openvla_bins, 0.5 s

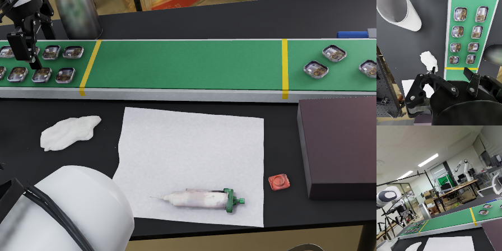R -300 -150 947, 11 64 76, 12 -77 63, 88. Camera 748, -11 -64 -76

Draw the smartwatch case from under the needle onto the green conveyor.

done
